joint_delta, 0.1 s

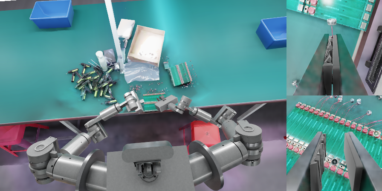R joints 135 -62 -141 -97 18 72 39, 530 -143 75, 68 35 -64, 44 -90 -2, 17. L joints 40 96 -33 -63 -34 87 4, 484 14 52, 13 -28 -95, -96 -29 -5, 1. Camera -105 10 1381, 46 -2 -89, -8 -100 -2

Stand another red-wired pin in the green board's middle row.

R500500500500500500500501 L586484415383611452438499
